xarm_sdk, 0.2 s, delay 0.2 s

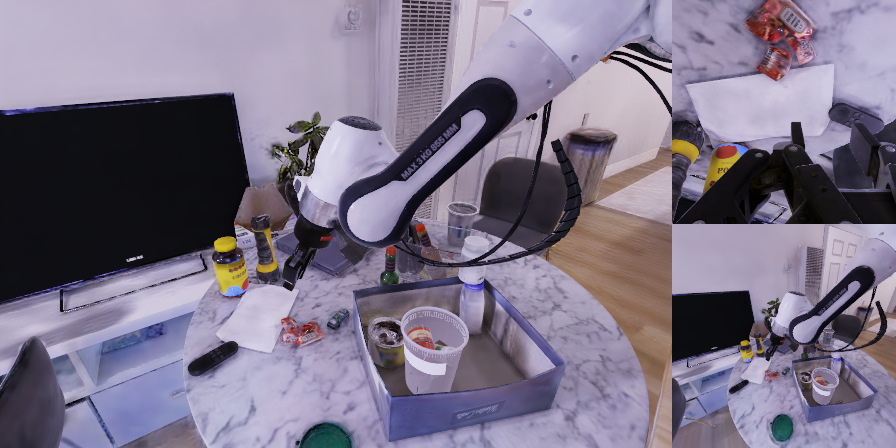R 719 274 184, 36 19 -91, -44 90 1, 40. Camera 238 598 591, 66 -61 -45, -69 -72 -3
arm.set_servo_cartesian([719.3, 273.7, 183.7, 179.1, 23.9, -154.0])
arm.set_gripper_position(389)

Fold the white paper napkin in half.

arm.set_servo_cartesian([755.2, 296.3, 161.9, 179.8, 26.2, -150.4])
arm.set_gripper_position(323)
